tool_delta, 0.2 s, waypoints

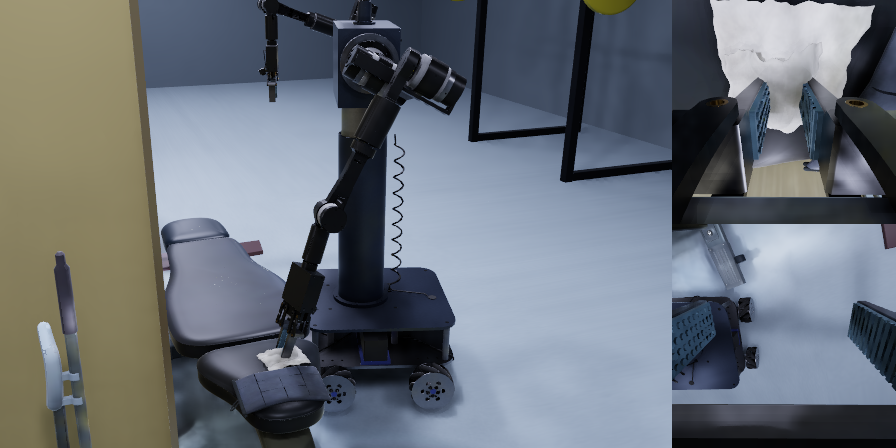R -240 483 2703, -1 100 -1, -2 1 100, 84. L -124 861 1485, -29 94 -18, 52 0 -85, 20. Base. Camera 888, 0 34 94, 100 0 0

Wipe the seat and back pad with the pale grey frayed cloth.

R500500500500500500500 L501494491500501500495 B500500500
